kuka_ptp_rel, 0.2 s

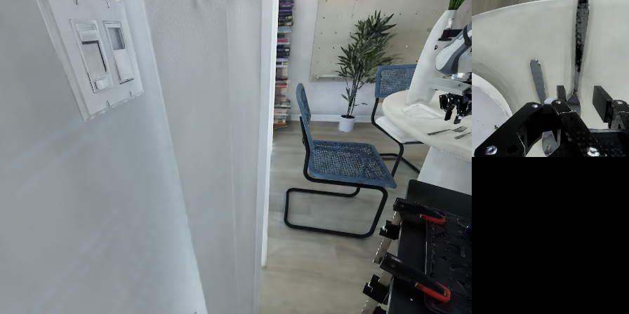R joints -81 47 -1 -87 -12 139 59, 736 82 63, 13 -14 -98, 68 73 -1, 32. Camera -488 285 433, 69 51 -52, 58 -81 -2

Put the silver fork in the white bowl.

PTP_REL {A1 0.06, A2 1.88, A3 -0.26, A4 1.03, A5 0.14, A6 0.87, A7 -0.05}
GRIP(31.2)
